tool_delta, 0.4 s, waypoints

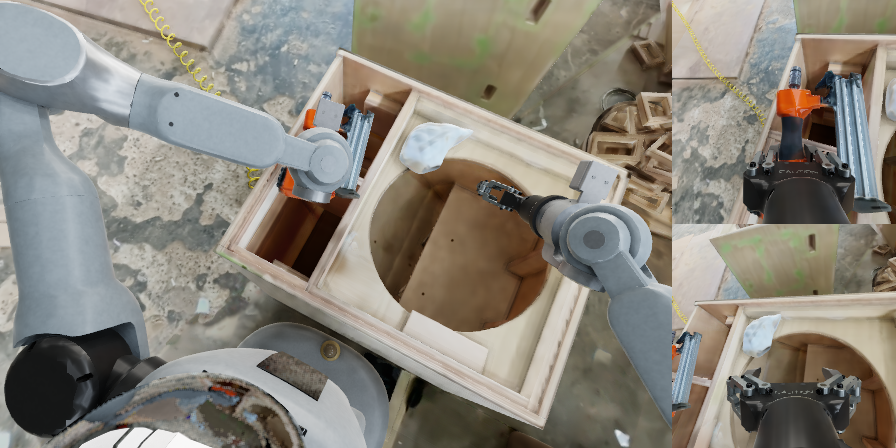R 312 731 292, -5 84 54, 93 24 -29, 100. L -62 789 408, -12 87 48, 96 23 -18, 42. Camera 1605, -1 95 30, 100 1 0

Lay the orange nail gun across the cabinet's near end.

R500500500500500500501 L463516475478509541458
